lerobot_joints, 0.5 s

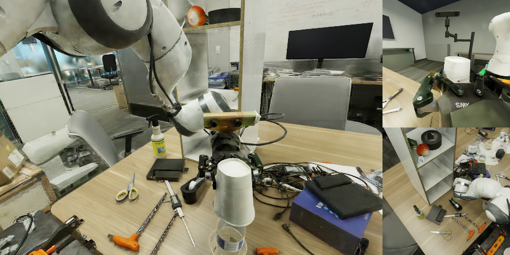R joints -1 57 -5 -83 -40 59 -27, 405 -219 292, -85 -52 2, -52 85 0, 72. Camera 118 -332 563, 74 54 -41, 56 -83 -7
{"j1.pos": -0.9, "j2.pos": 56.9, "j3.pos": -4.7, "j4.pos": -83.3, "j5.pos": -39.7, "j6.pos": 59.1, "j7.pos": -27.3, "grip.pos": 90}

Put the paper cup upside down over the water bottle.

{"j1.pos": -1.3, "j2.pos": 65.2, "j3.pos": -4.3, "j4.pos": -77.6, "j5.pos": -37.7, "j6.pos": 61.2, "j7.pos": -25.3, "grip.pos": 90}
